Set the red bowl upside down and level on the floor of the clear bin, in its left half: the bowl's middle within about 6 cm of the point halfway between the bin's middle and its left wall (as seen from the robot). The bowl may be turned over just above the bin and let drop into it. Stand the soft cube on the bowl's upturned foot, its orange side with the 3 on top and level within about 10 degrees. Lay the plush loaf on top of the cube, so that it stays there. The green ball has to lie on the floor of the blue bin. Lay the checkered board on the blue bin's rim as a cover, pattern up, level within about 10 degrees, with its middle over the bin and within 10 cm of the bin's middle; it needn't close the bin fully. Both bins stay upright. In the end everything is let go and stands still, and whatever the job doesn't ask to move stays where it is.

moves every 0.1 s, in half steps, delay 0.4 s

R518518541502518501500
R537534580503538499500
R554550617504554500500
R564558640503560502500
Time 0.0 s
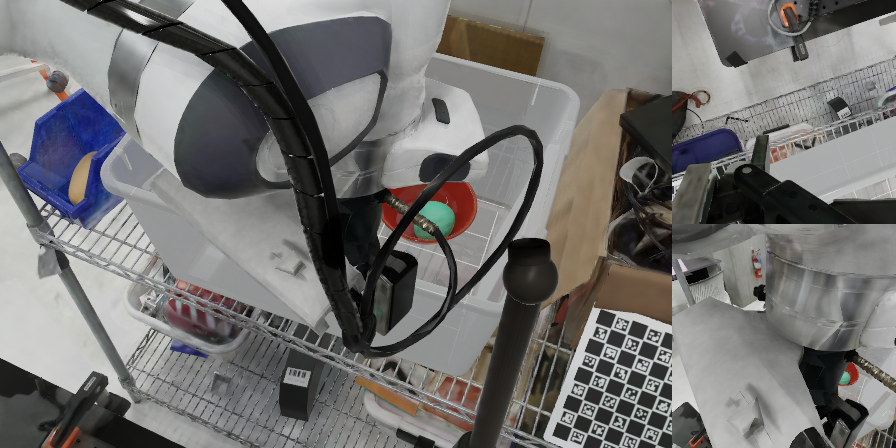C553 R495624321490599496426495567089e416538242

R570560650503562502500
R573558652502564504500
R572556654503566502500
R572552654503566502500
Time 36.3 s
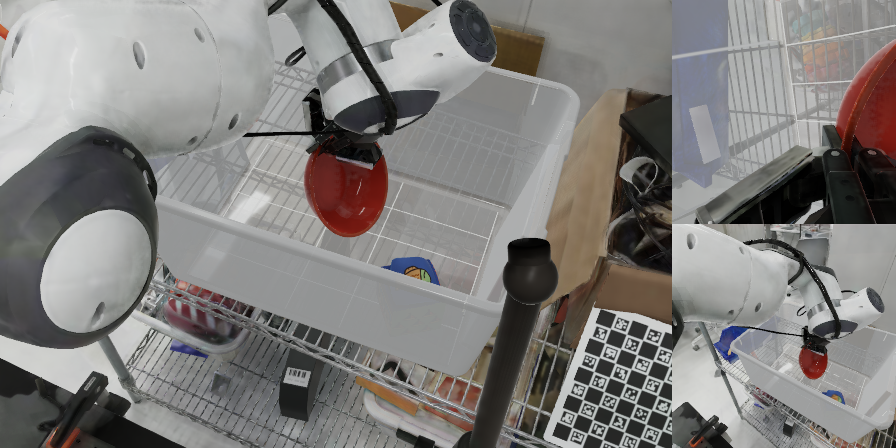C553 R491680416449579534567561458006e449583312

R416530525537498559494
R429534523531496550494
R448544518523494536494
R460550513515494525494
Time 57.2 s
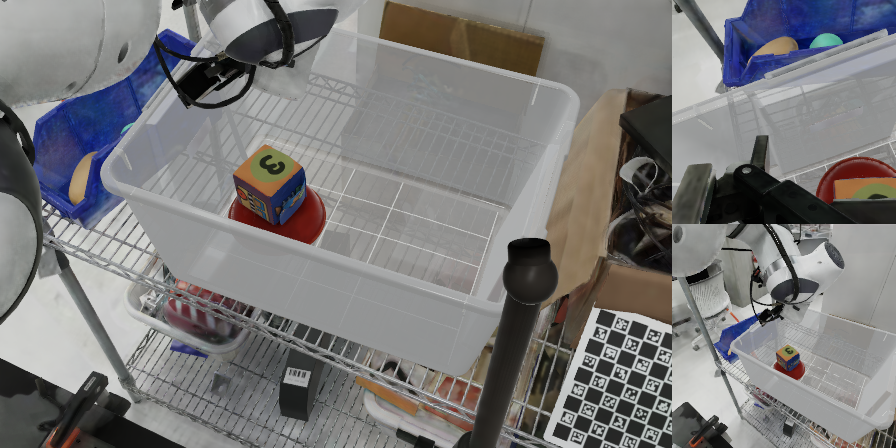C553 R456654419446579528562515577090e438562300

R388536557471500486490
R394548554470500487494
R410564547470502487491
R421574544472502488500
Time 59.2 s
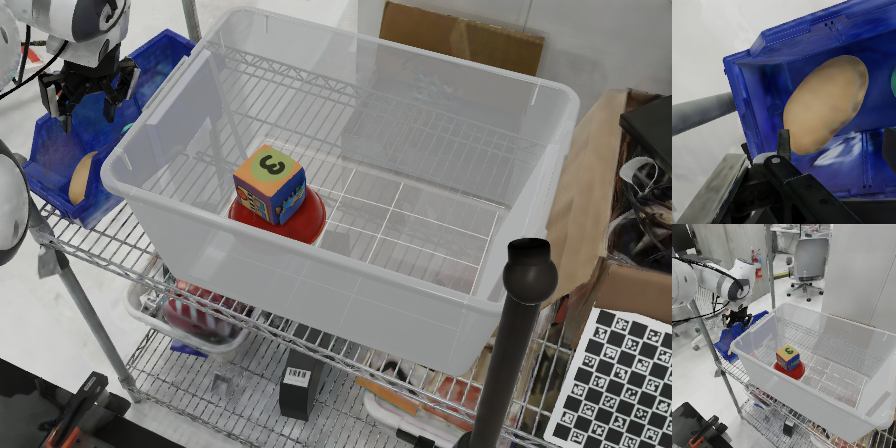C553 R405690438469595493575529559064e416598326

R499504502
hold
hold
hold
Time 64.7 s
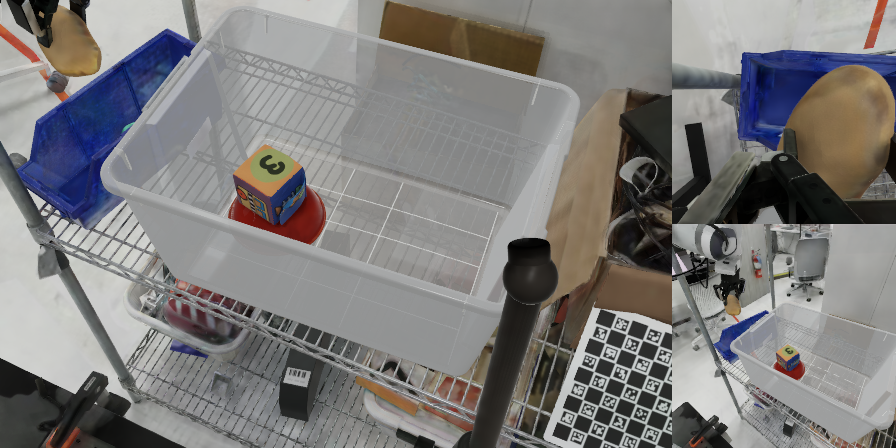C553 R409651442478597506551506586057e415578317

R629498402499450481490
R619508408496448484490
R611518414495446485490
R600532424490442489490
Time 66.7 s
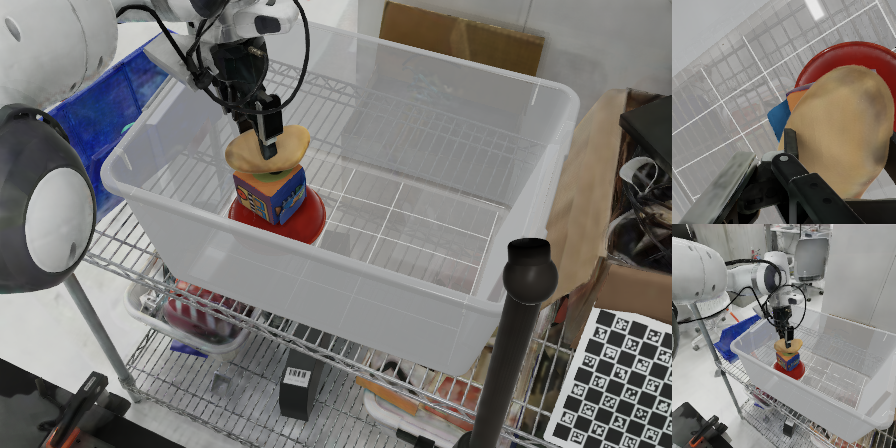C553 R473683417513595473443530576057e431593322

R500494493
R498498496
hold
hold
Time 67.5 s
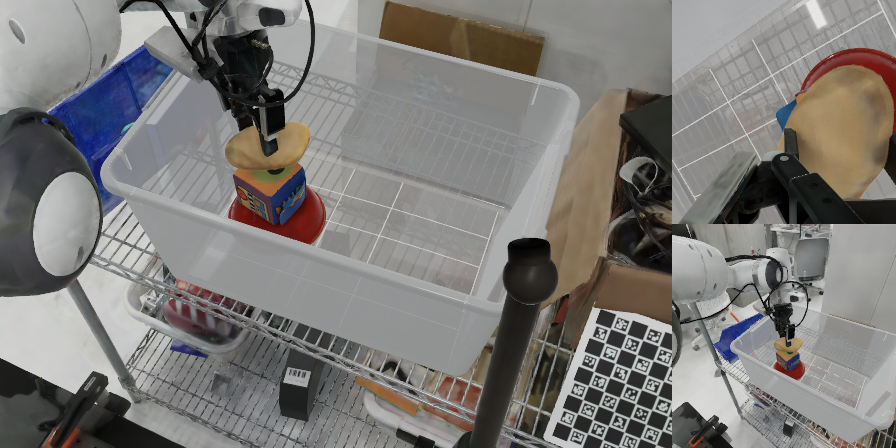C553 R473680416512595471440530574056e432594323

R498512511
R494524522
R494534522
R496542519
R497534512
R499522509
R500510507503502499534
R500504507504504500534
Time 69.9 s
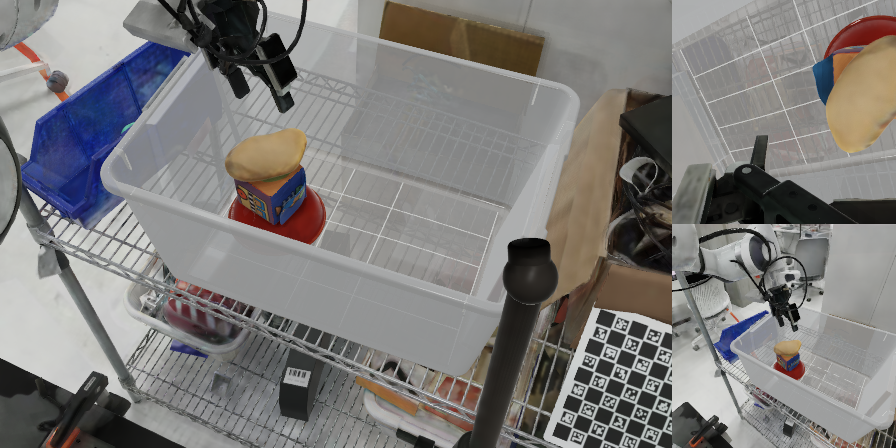C553 R478661415529594481432534565090e427574314

R535470326493432480500
R534484323493430480500
R533498325493432480500
R531506325494434483500
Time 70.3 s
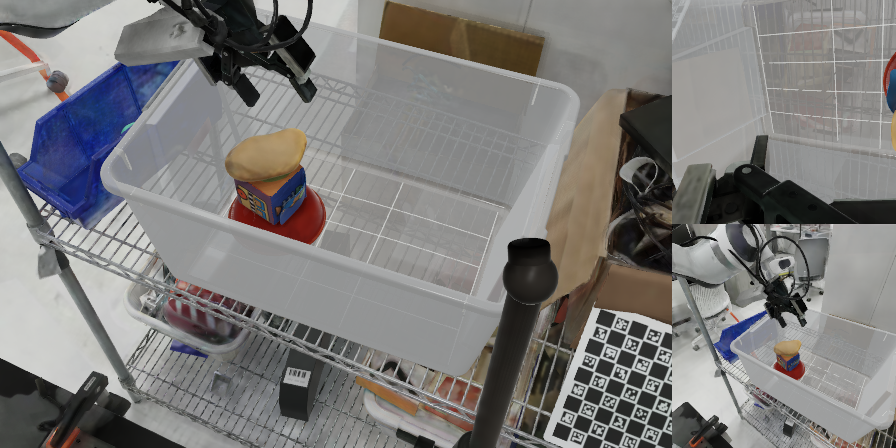C553 R487644398549586490422549540090e423554294

R529516336496442484500
R527524347497448485500
R524536364501458487500
R523546379507468488500
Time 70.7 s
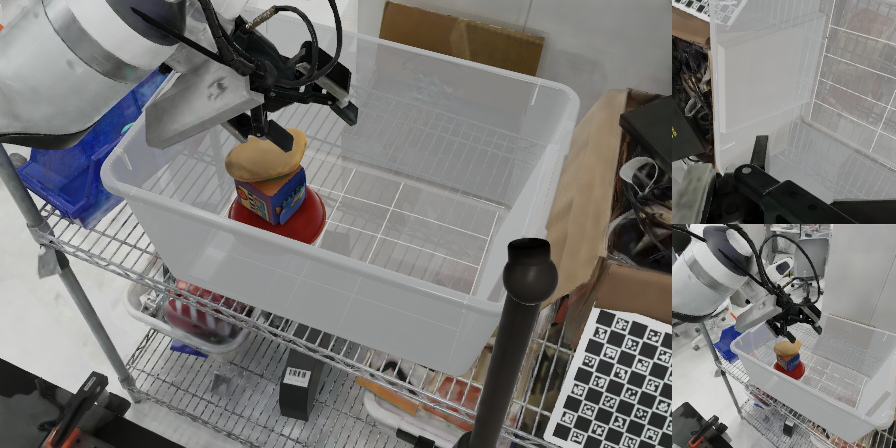C553 R498639381563578501423561517090e424543274

R521558397512482491492
R521568408516490493492
R524580424520502493489
R528592437524510495500
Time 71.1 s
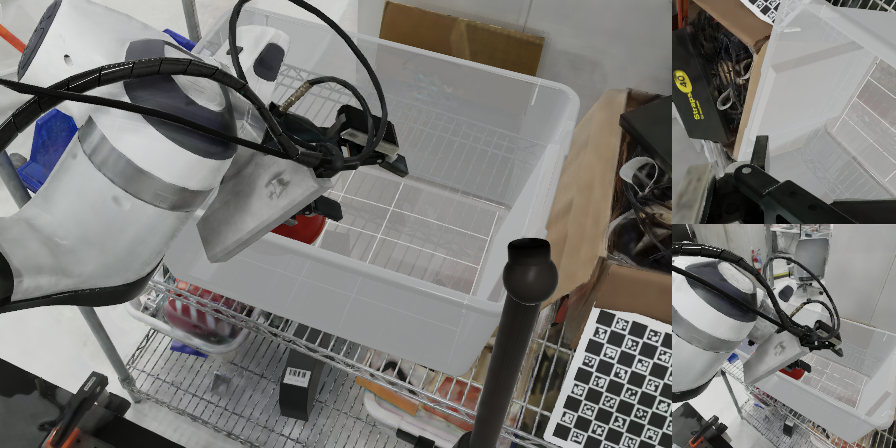C553 R511639361571569515431572497090e425539256

R531604447527516497491
R537612452526520499495
R543612454527524497491
R551610456525524496495
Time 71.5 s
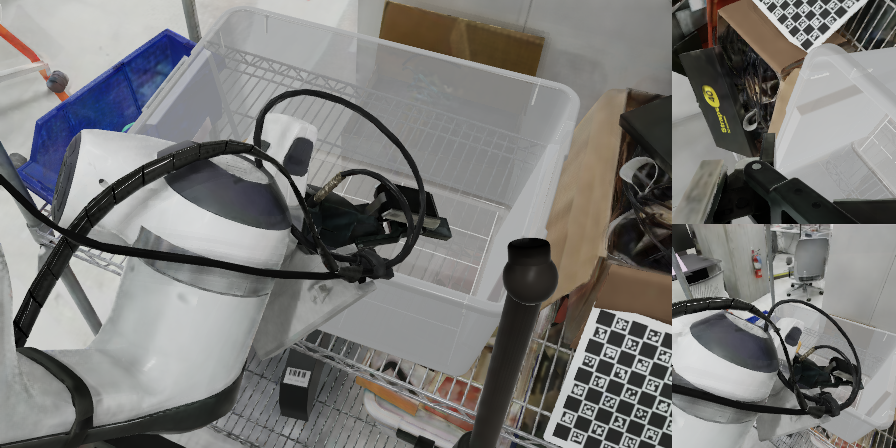C553 R523645345579558523441581501080e426539252

R554610455526526495490
R557612455526526495494
R556616456528524496491
R556618461527524497500
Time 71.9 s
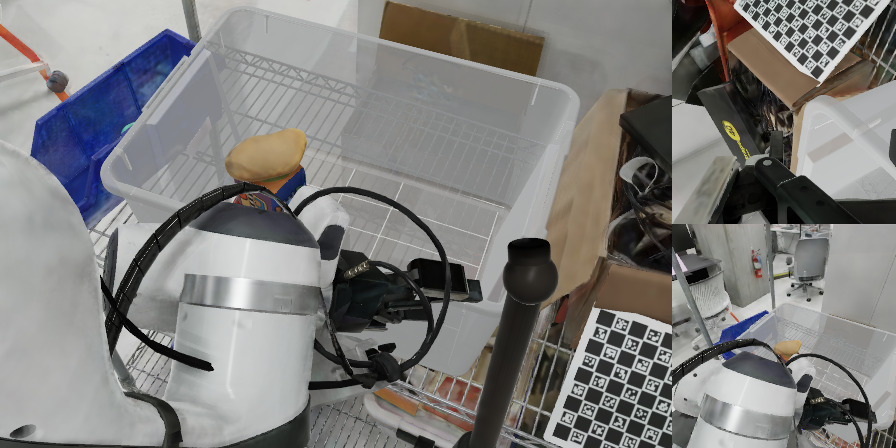C553 R532656337584550521447582519070e431541262

R554624467527522497491
R553630473527522497495
R550638483529520498495
R548644486531518499500e574606587
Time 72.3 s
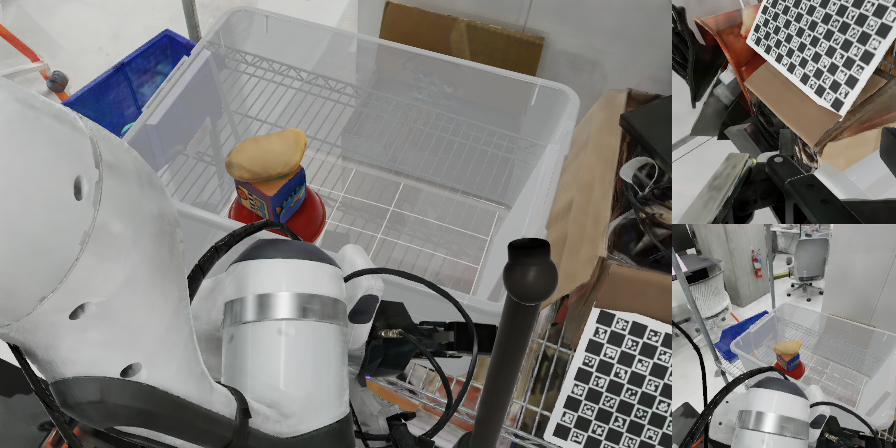C553 R542667332590541516456582537062e436546276

R545648494531516499500e577614575
R546648497531516499500
R538634499528512500500
R531620502525510501500
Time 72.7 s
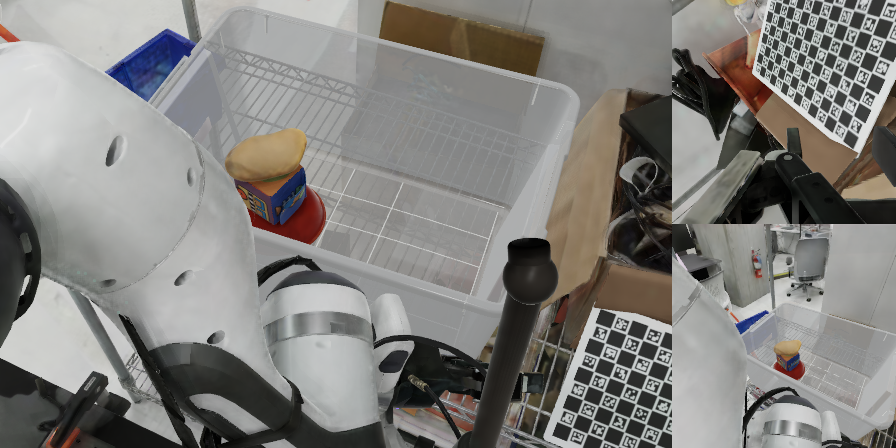C553 R554683329594533510467576556053e445559293

R519594499517508503500
R511570497511506504500
R501544491507506504500
R495524485501504505500
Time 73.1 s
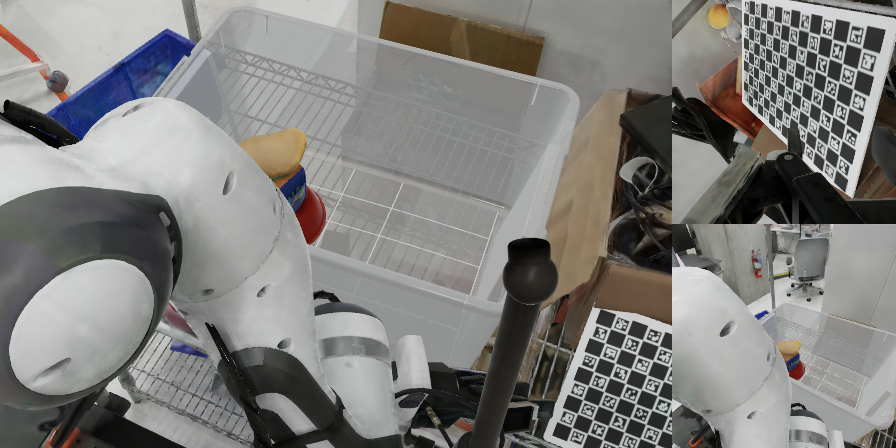C553 R562701330596528508474567570053e454575303

R489516480499504506500
R486512476499504506500
R485512475499504506500
R483512474498504508500
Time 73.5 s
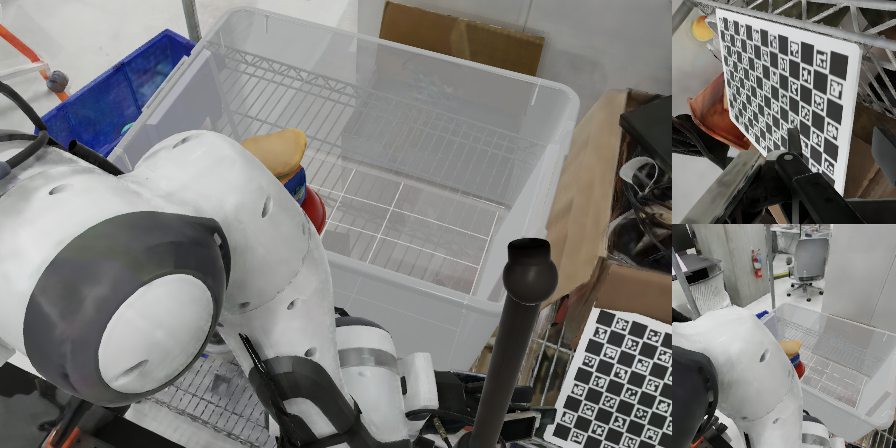C553 R565710333596526509476562575053e459585307

R484512476496504507500
R484510479497504505500
R487504487
R491500495
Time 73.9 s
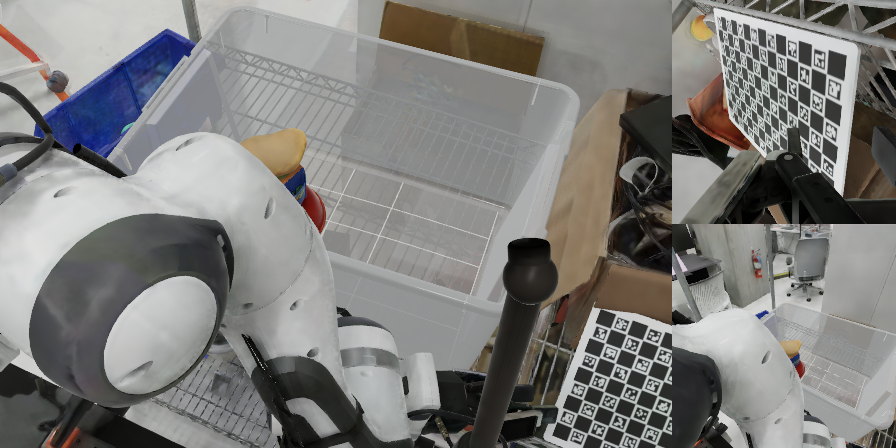C553 R566710333596526509476561575053e459586307

R496496500
R497492501
R500492500
R500492500
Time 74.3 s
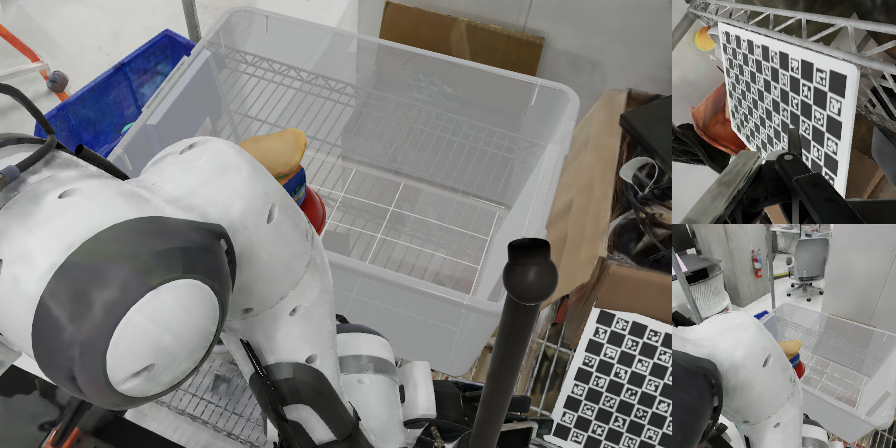C553 R564712330596528507476562575053e459586307

R500494500
hold
hold
hold
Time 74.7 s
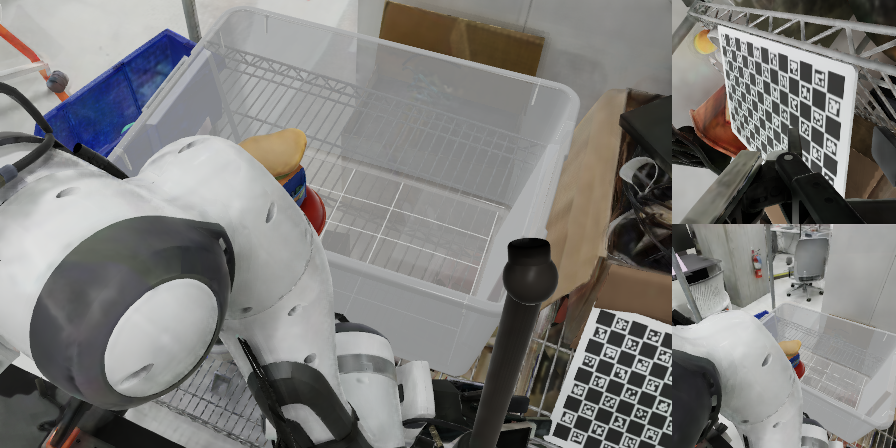C553 R564712330596529507476561576053e459585306

hold
hold
hold
R508512507
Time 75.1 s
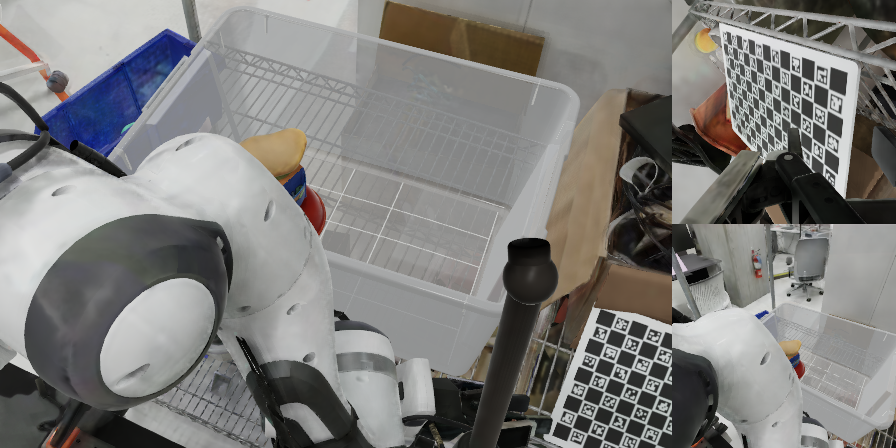C553 R564711330596529507476562575053e459585306

R517522515
R528528519
R540536523
R552540521
R559540518
R564538517
R567534516
R570528515
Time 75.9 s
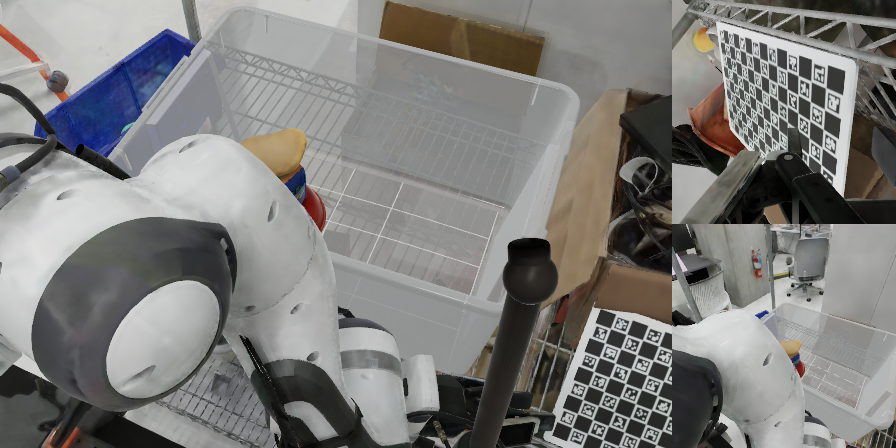C553 R566712332596529506476562575053e460586306

R572526516
R561524515
R552524514
R537524512
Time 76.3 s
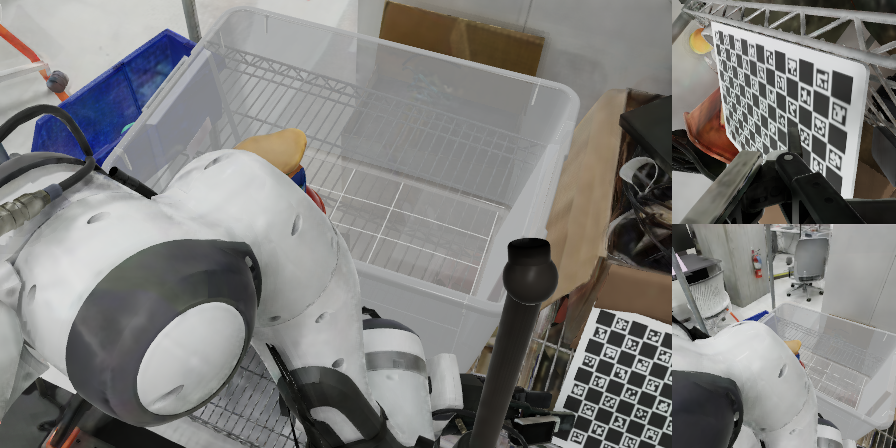C553 R573714332596529506477562575053e463590306

R525524512
R518522513
R513522513
R513520510
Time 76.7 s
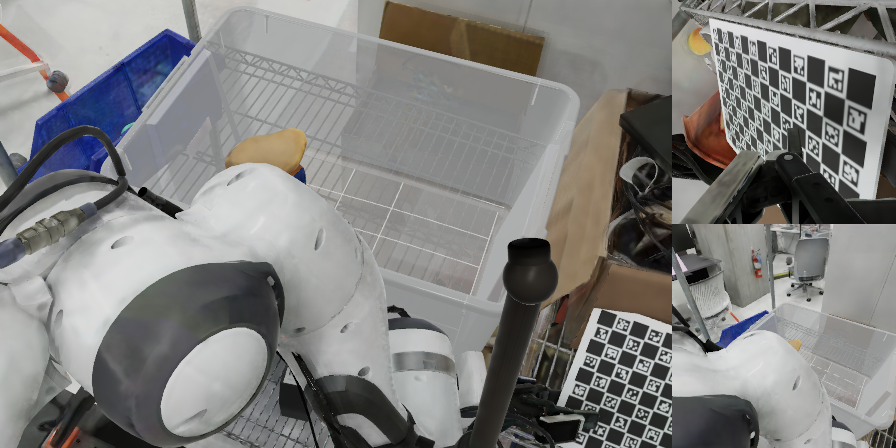C553 R580714333596529505478561576053e466593305

R511518509
R510514506
R506508506
R502502504
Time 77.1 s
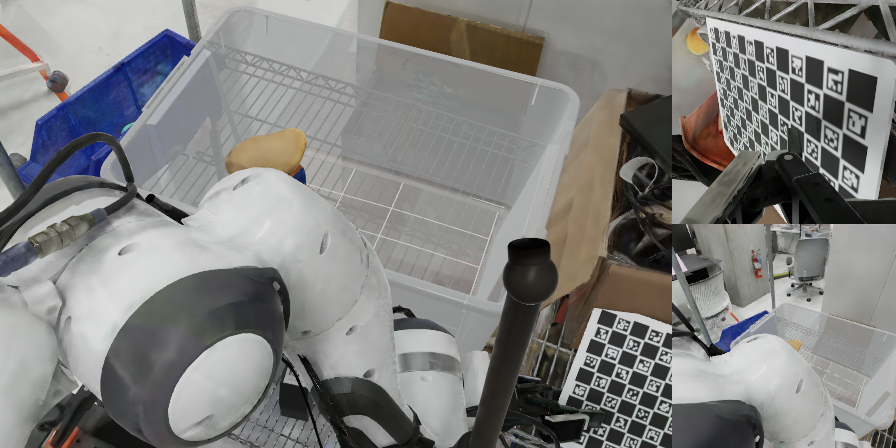C553 R582715333596529505477562576053e467595305

R501496503
R498494499
R498496499
R497496498
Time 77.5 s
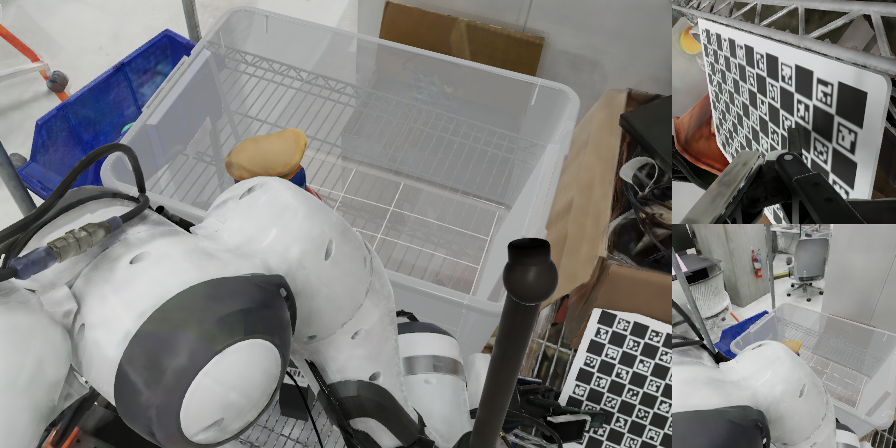C553 R583718334596529506477562575053e468598305

R497496498
R497496498
R497496498
R497496498
R497496498
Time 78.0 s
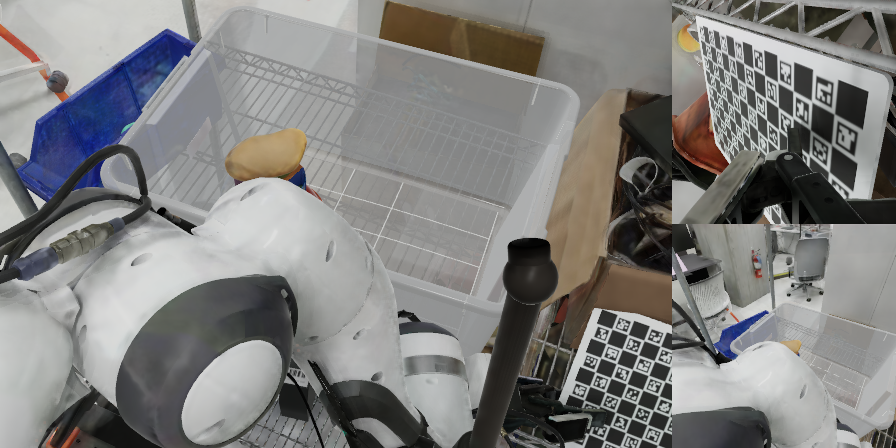C553 R583718335596528507476562574053e468598305

R497496498500500500460
R498498499500500500460
R499498497500500500460
R499498497500500500460
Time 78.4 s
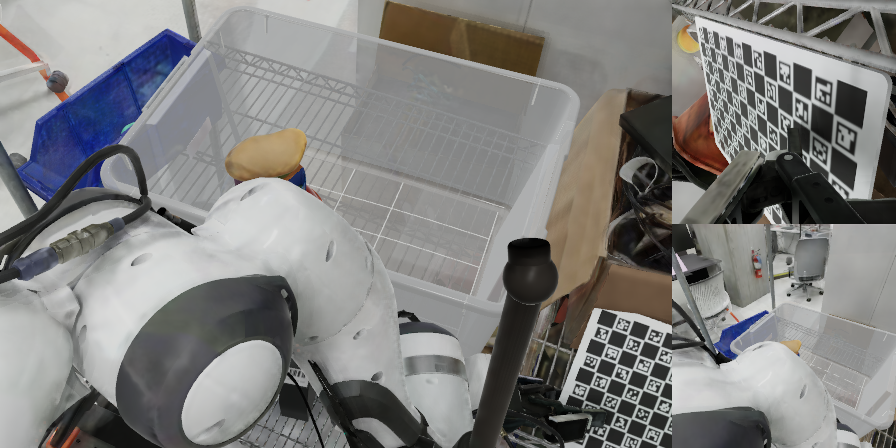C553 R583718335596528507476562575053e468598305

R492494493501502498467
R485490482499504497470
R482482475498506496470
R478474473499508495471
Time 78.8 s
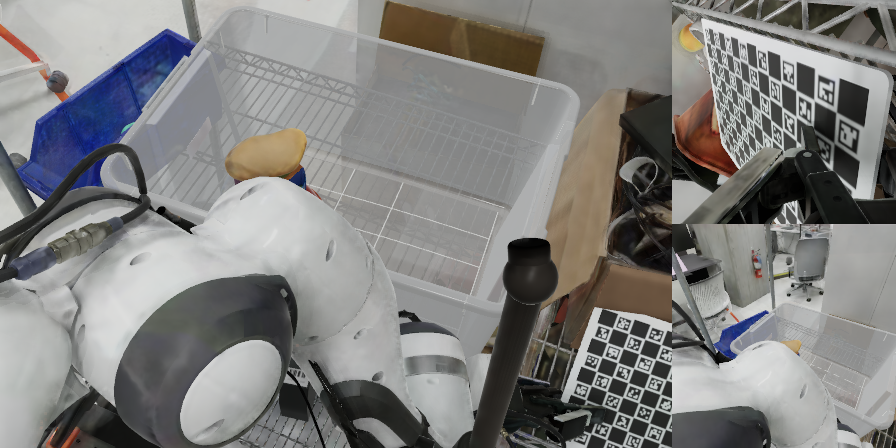C553 R584717334596528507477562575032e468598305

R477470472498510492473
R475468471498510492474
R475466471496512491477
R474466469496512491479
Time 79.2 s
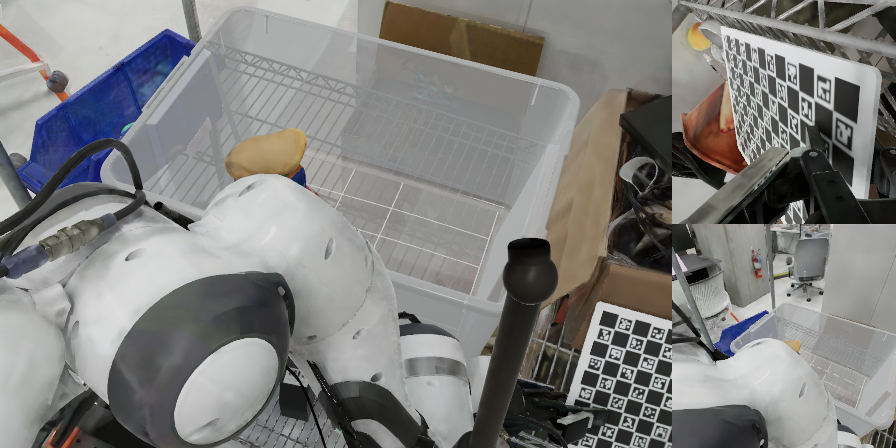C553 R584715332596527506478562575028e468596305

R475462467496512491481
R476462465494514490483
R477460464494514490485
R477458464493514489487
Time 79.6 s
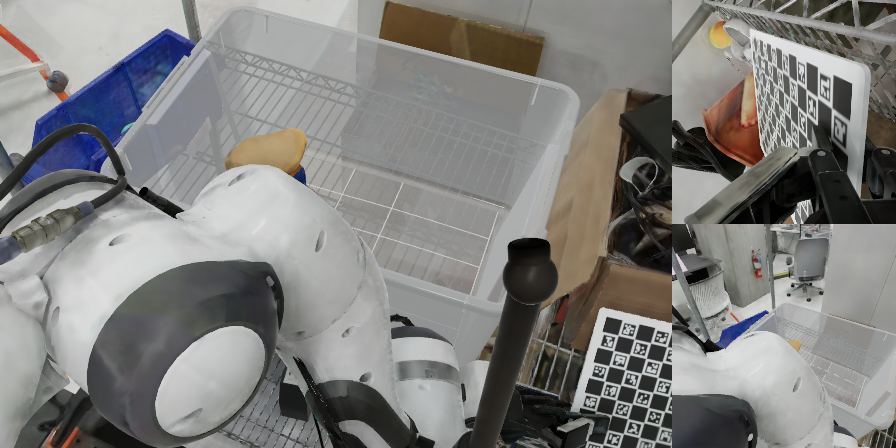C553 R583710327597524502483564575019e466592304

R476458465493514489490
R475456467491514488493
R475430464489514487493
R475404464490514485493
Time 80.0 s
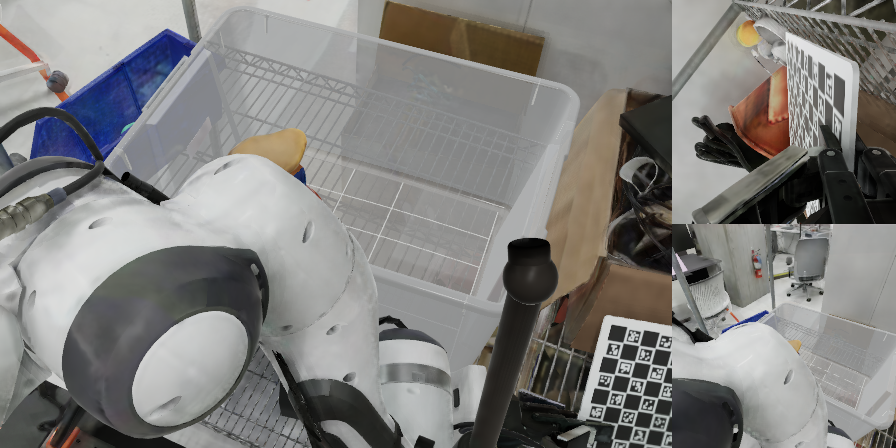C553 R582705322598519497490565575009e464589304

R473376468490514485493
R469356470489514487493
R468358472491512488493
R467368474492512490493
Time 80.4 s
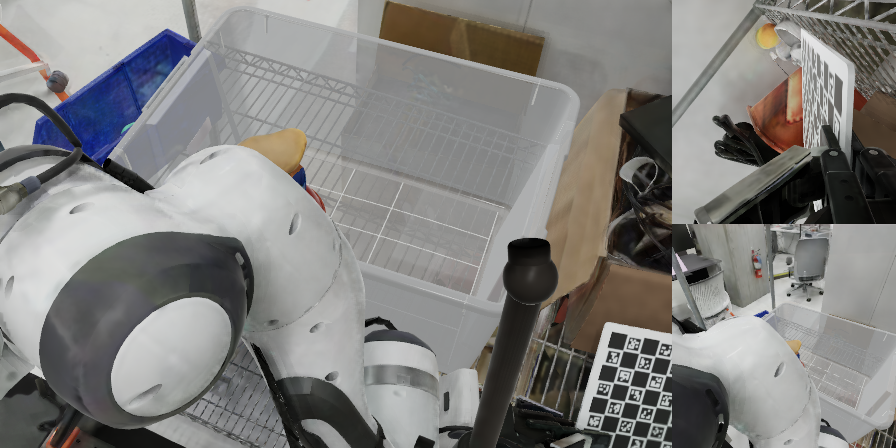C553 R579701318598517493494566575008e462585304

R471398474492510490493
R476422477492510490493
R483446481492510490493
R489462484492508490493
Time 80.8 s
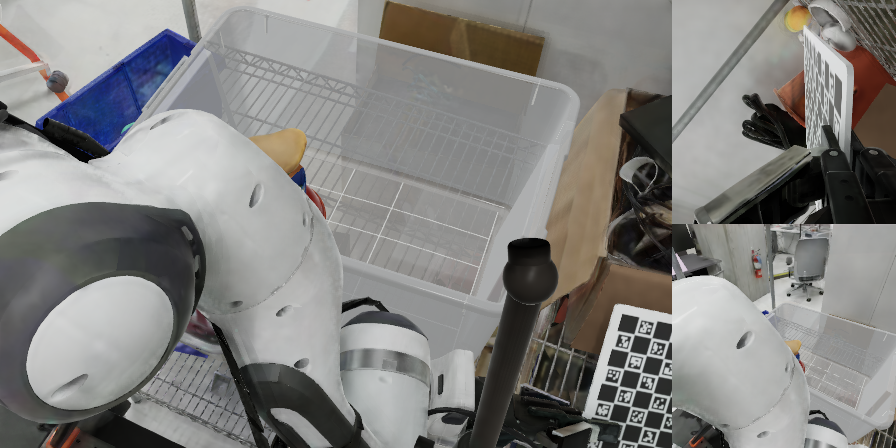C553 R576686316599513490499567574008e457575301

R493470489493508491493
R496472491493508491493
R498472492493508491493
R498470492493508491493
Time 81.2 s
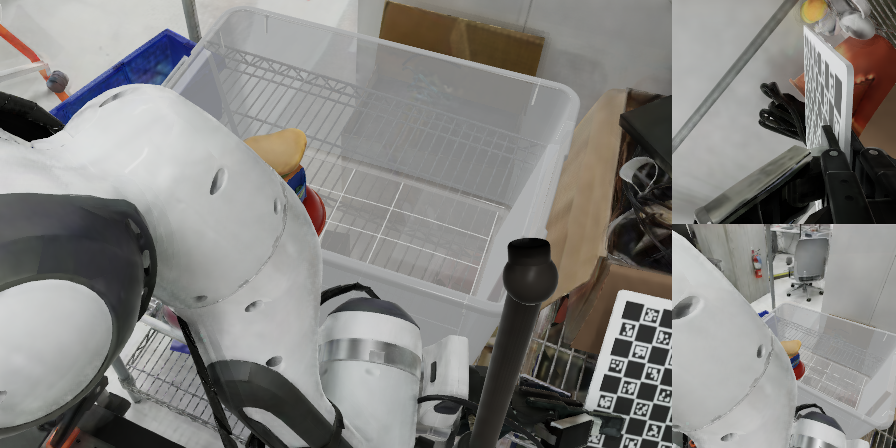C553 R573678314599513488500567574008e453568297

R499476495494506494493
R498484496496502495493
R499490497
R500496496
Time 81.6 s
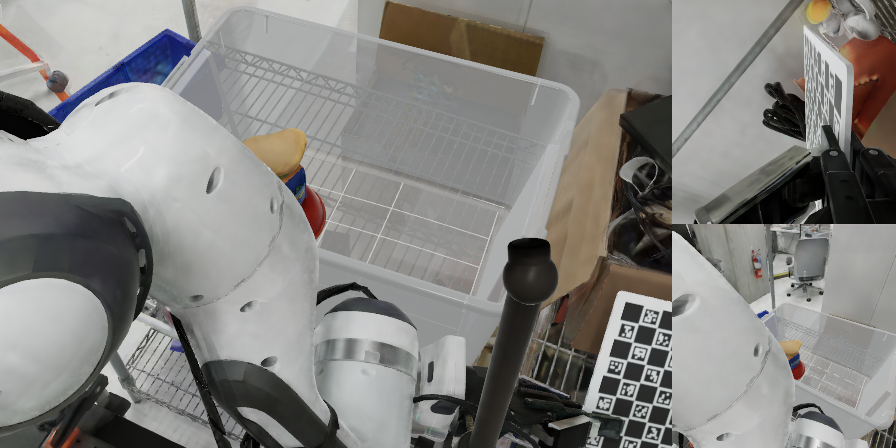C553 R573677313598511487502568573008e452567297

hold
hold
hold
hold
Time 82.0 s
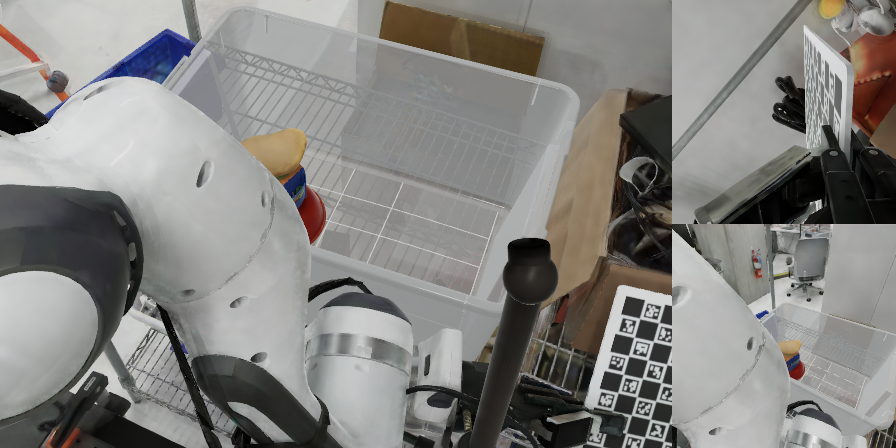C553 R573674313599508485505569572008e451567297

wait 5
R472468516498492499493
R442436528495484497493
R413408542490478494493
R394394547486476492493
R385394550482478492493
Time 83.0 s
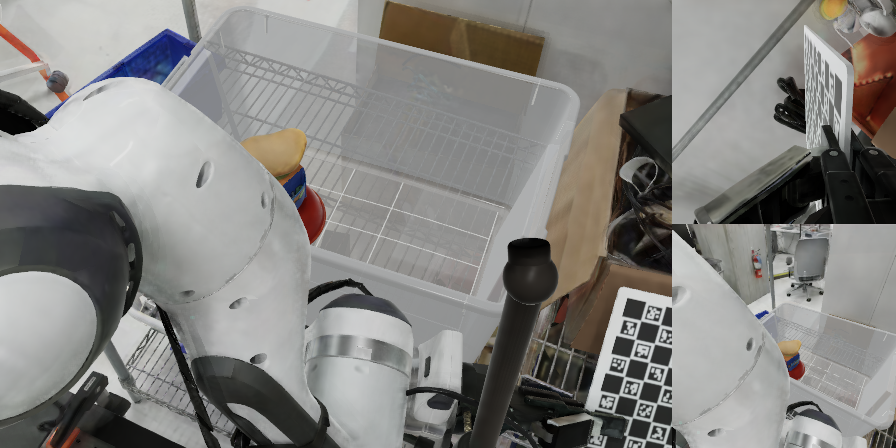C553 R573674313599508485505570572008e451566297

R382400551479478492493
R384410555474482489493
R384418559470484487493
R384428567465488484493
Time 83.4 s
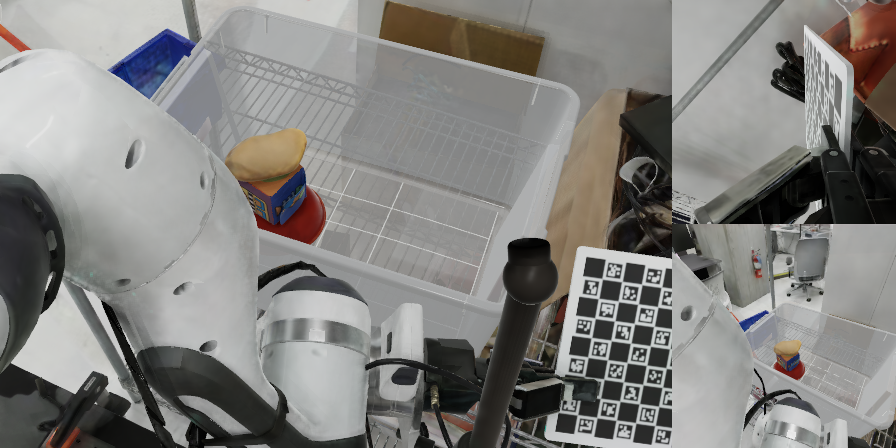C553 R562663320600504493502573568008e444558292

R381436572462492482493
R381446576460494481493
R382452582458496480493
R384458583461494479493
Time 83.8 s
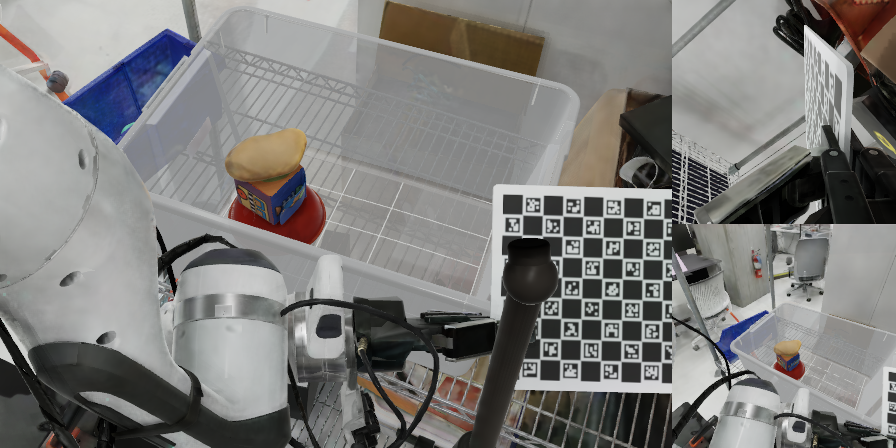C553 R545650330600498503500582558008e434549284

R386460584464494479493
R386466584467490481493
R386468584472488481493
R386474584475484483493
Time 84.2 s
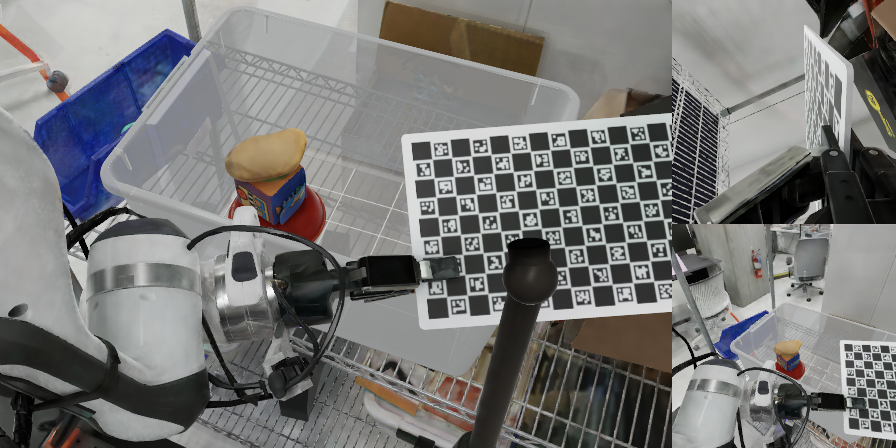C553 R527642342599489510506591540008e427547282

R385478585479482485493
R385482585482478487493
R382484586485474489493
R380486590490470489493
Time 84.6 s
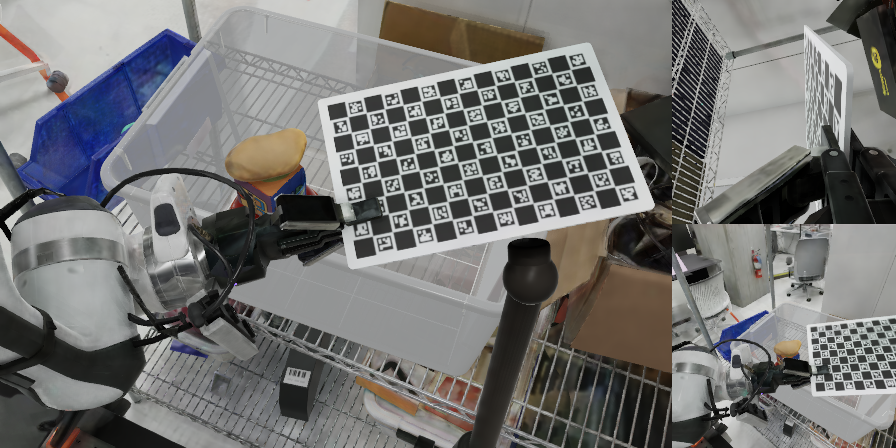C553 R508636356596481520514596525008e421547284

R380484594492466490493
R379484599492464490493
R378484600492464490493
R378484600493464491493
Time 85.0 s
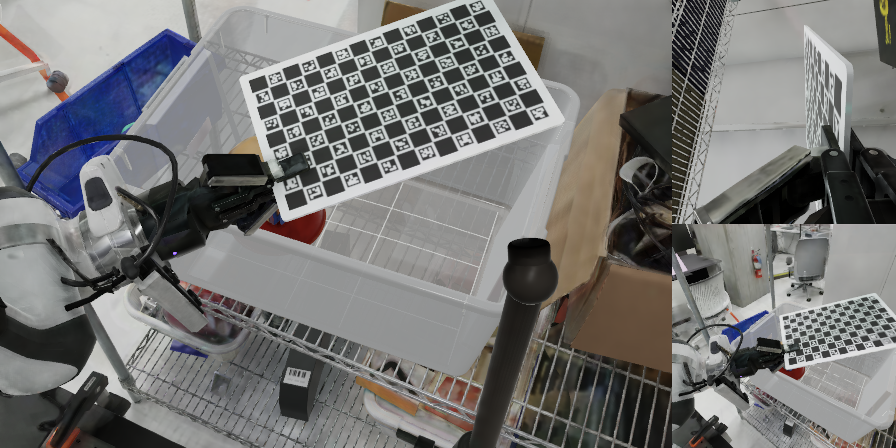C553 R490634369592478533517597518008e416547284

R377484602495462492493
R377488602498456496493
R378494600499452502493
R379504596504442509493
